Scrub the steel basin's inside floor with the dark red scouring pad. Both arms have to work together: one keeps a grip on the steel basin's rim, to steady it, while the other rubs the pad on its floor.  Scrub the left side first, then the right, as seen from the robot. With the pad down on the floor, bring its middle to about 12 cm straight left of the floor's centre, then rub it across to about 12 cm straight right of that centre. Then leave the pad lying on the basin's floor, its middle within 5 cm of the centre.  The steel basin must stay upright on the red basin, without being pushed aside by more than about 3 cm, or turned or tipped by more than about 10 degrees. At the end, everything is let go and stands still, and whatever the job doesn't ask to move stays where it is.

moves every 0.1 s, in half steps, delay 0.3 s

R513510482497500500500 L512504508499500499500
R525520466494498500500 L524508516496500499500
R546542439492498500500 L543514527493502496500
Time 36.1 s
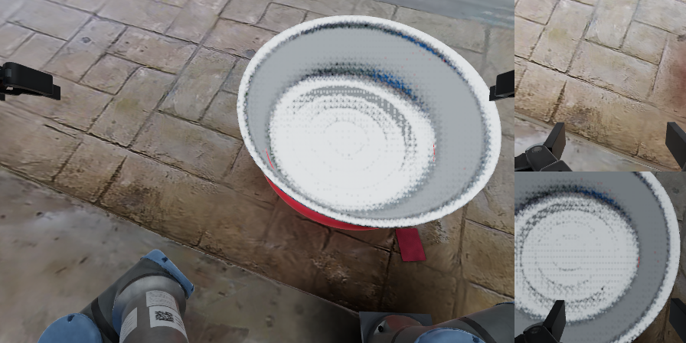C564 R596587325504588547600499492087 L407590333505589545600497497088

R554552428490498499500 L551516533491502498500
R563572414487498499500 L563520541490502496500
R566582411486496501500 L568522545488502495500
R566596411485496502500 L571526547488502495500
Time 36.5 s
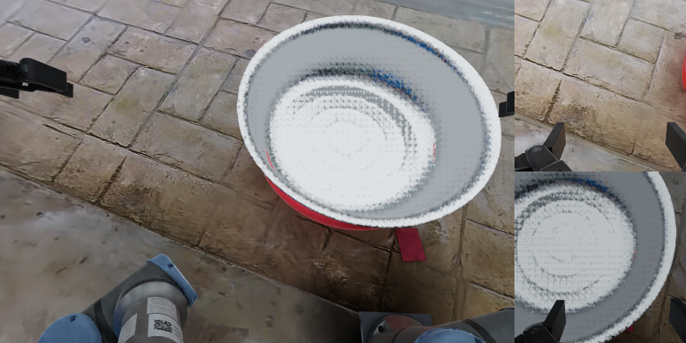C564 R602593316504590544600499493087 L414592336507591542600495496088

R565600416486496501500 L572526549488502495500
R558610423486498501500 L572528549488502495500
R554614428486498501500 L571530547488502495500
R548620435486498501500 L569532546488502495500
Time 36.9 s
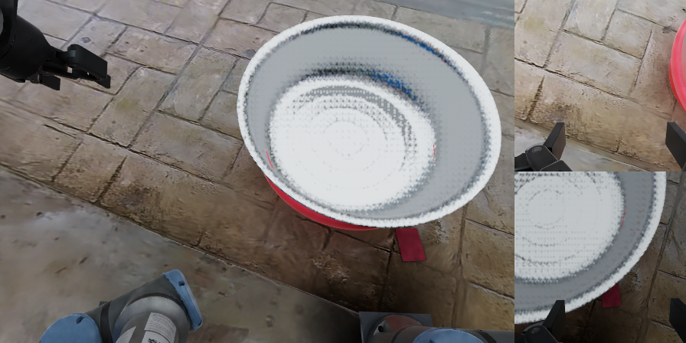C564 R614609300502594535600499496087 L426597344509593535600492495088

R543624440484496499500 L569534546488502495500
R538632448484496499500 L568534547488502495500
R534634453483496501500 L568536547488502495500
R528638460485496502500 L566538546488502495500
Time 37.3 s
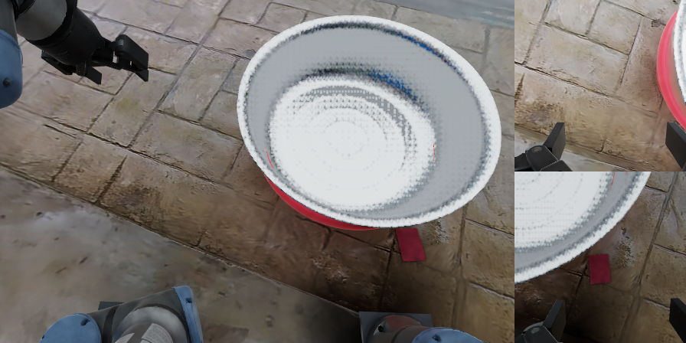C564 R623630288502596527600499498087 L439603353513595527599488495088

R524638465486496501500 L566540546488502495500
R517642472486496501500 L566542543488502495500
R516642476484498499500 L566542543488502495500
R508646485483498501500 L565546542488502495500
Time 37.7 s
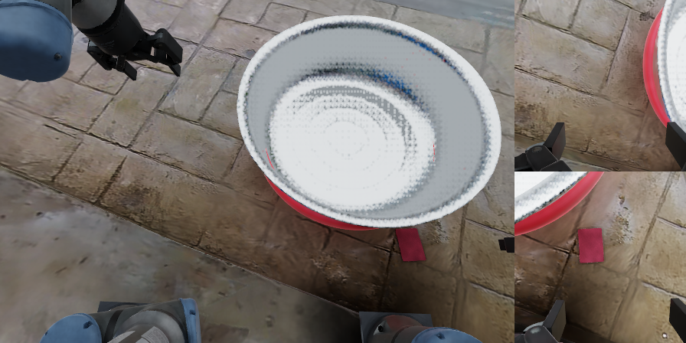C564 R629655280501598517600499501087 L451610361516597520599484495088

R504646490486498501500 L563548543488502495500
R493646499486496501500 L563550541488502495500
R489644503486496501500 L562552539487502494500
R479642514486496501500 L561556536487502494500
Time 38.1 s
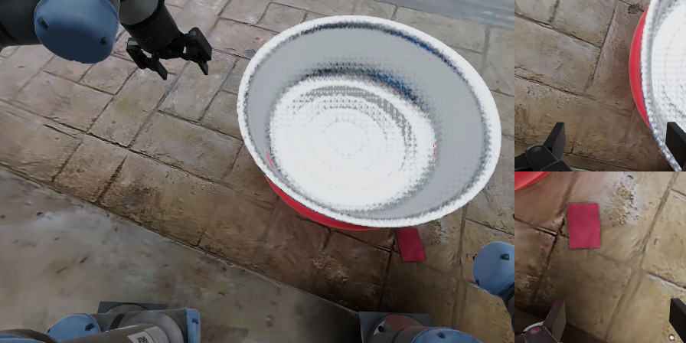C564 R631681278500600508600499502087 L463619368520597512598481495088

R477642520492498500500 L557560535488502495500
R469628529 L555564531488502495500
R466614532 L553568528488502495500
R464590535 L545566522493500496500
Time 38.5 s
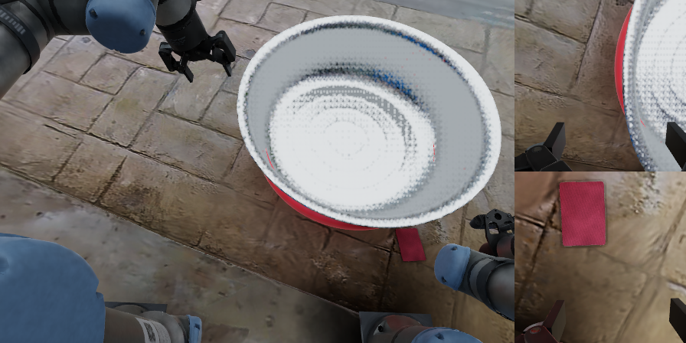C564 R628707280500600501600500505087 L473629375523597504597477495088

R465580536 L538564518
R468560536 L528554511
R469548534 L522550506
R477530525 L514534502
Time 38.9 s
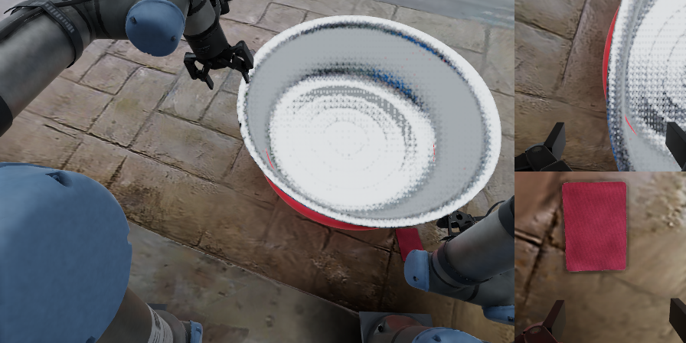C564 R622725286500600500600500505087 L482640379525597499597475496088

R481522521 L510526501
R492512509 L504512501
R496506504 L501508501
L500502500
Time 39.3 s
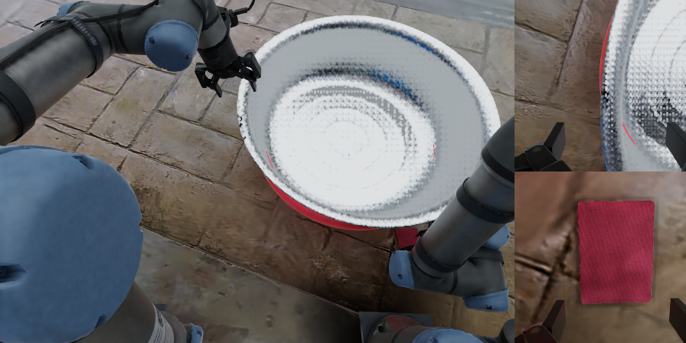C564 R617732291500600500600500505087 L485647380525597499597475496088

hold
hold
hold
R504512501 L503510503
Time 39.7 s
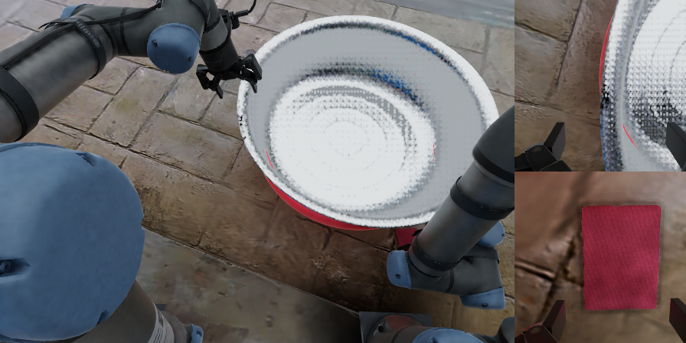C564 R616733292500600500600500505087 L485648380525597499597475496088

R507524501 L506518505
R509532502 L510528507
R506530503 L510530507
R504522501 L509534505
R503514500 L510534504
R503506500500500500493 L509530502
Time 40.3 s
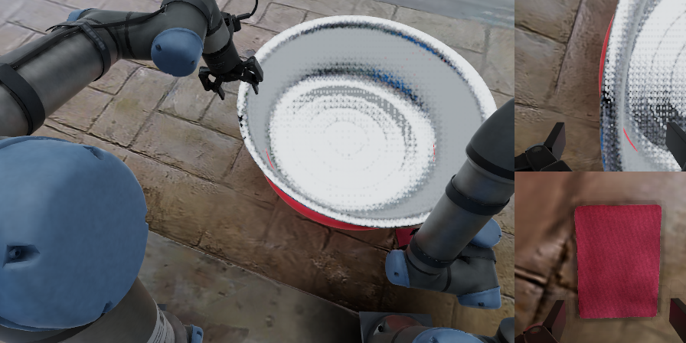C564 R618737292500600500600500505087 L486652381525597499597475496088

R501502501500500500493 L509526502
R500500500500500500486 L506520500
R500500500500500500492 L506516500
R499502501500500500493 L504510498
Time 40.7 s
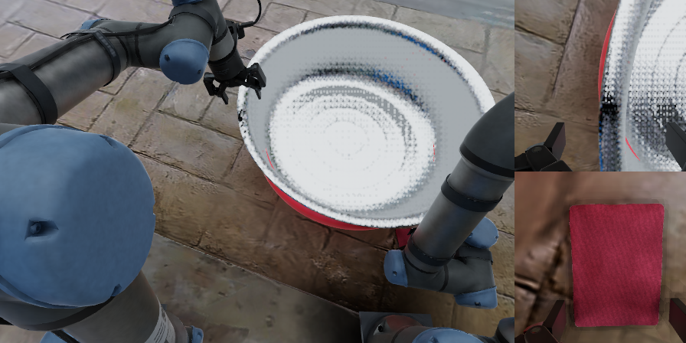C564 R618739292500600500600500505080 L487657382525597499597475496088

R500504500 L501506499
hold
hold
hold
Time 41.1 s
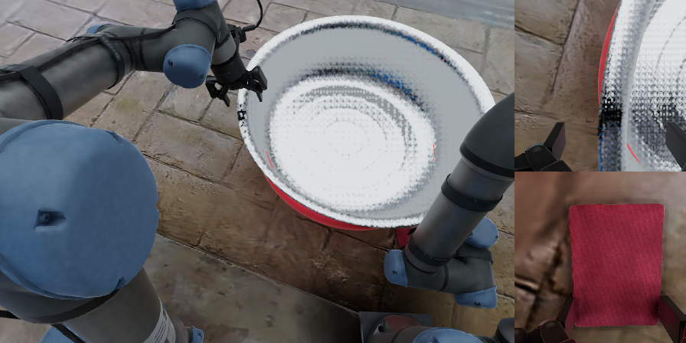C564 R618739292500600500600500505073 L488659382525597499597475496088

hold
R500498500 L500500500499500499460
R500494500 L500500500499500499460
R501484496500500500460 L500500500499500499460
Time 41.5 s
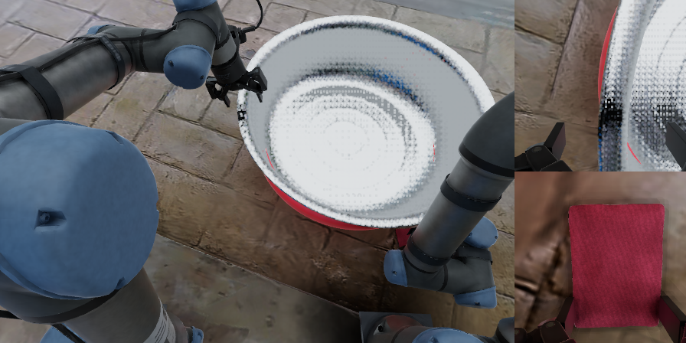C564 R618740292500600500600500505073 L488659382525597499597475496088

R505476491500500500460 L497500503500500500460
R513452482500500500460 L499500501500500500460
R520434475 L499500501500500500460
R529400462 L499500501500500500466
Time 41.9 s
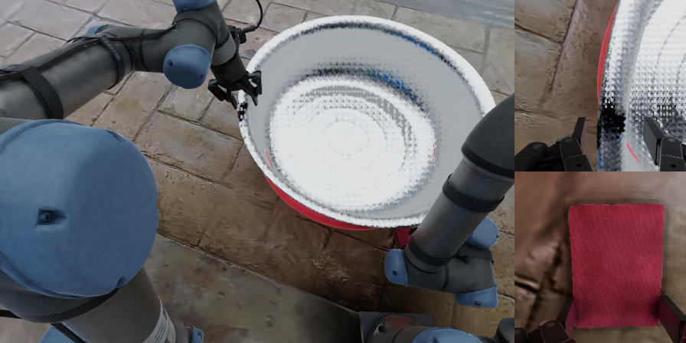C564 R618737291500600500600500505072 L488659381526597499597474496047

R534380456 L499500501500500500466
R538362451 L499500501500500500466
R536362454
R534362456
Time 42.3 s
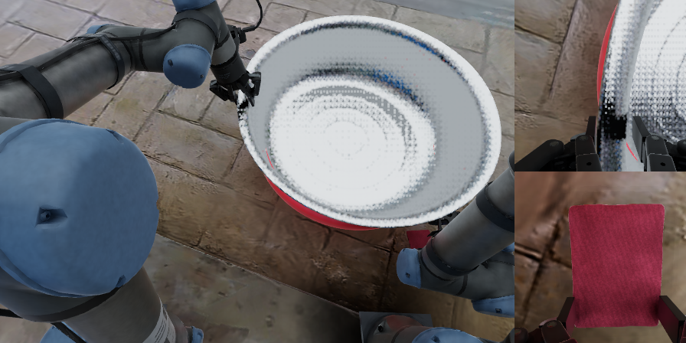C564 R623722285500600500600500505072 L488659382526597499596474496035

R533362460
R531358463
R529358464
R523356472
